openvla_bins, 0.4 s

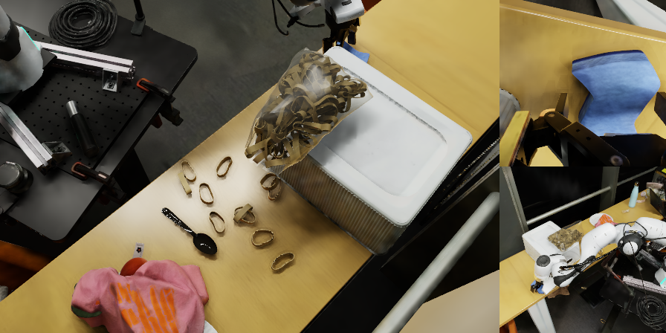R 250 -295 1147, 24 55 80, 54 -76 36, 89. Camera 900, 1 -45 -89

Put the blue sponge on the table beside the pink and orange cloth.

128 128 128 128 127 128 139
